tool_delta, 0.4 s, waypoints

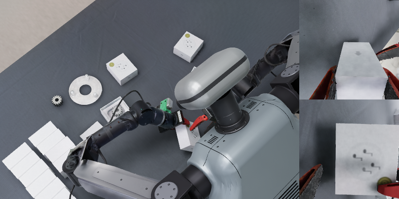R 187 1311 493, -63 60 -48, -63 -77 -13, 91. L 122 1311 510, 64 76 11, 75 -64 15, 46. Camera 1390, 0 90 43, 100 0 0

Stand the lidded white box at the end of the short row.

R499501479499500499501 L500495467500500500454
